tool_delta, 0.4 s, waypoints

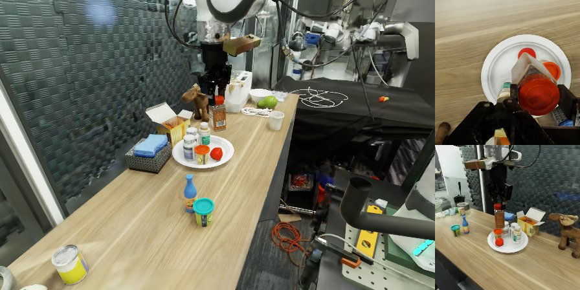R -2 254 683, 4 100 2, -56 4 -83, 44. Camera 470, 0 52 85, 100 0 0

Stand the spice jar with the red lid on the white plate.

R477473502496497496460
